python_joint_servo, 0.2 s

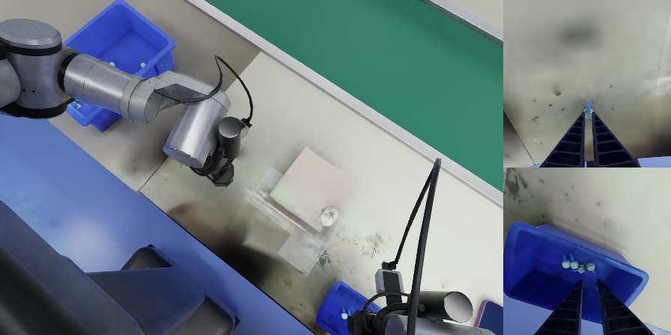R joints -27 -87 52 -105 -76 58 -90, 243 -428 48, 0 0 -100, 48 -87 0, 22. L joints -58 26 -66 -90 56 87 22, 299 31 27, 0 0 -100, -9 -100 0, 11. Camera 196 -163 772, 23 17 -96, 61 -79 0
right.servo_j([-0.466, -1.518, 0.911, -1.826, -1.327, 1.011, -1.565])
right.gripper.move(0.022)
left.servo_j([-1.017, 0.457, -1.152, -1.570, 0.969, 1.512, 0.376])
left.gripper.move(0.011)

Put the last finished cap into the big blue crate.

right.servo_j([-0.474, -1.594, 0.884, -1.892, -1.377, 1.028, -1.562])
right.gripper.move(0.023)
left.servo_j([-1.050, 0.490, -1.113, -1.659, 1.010, 1.579, 0.339])
left.gripper.move(0.003)
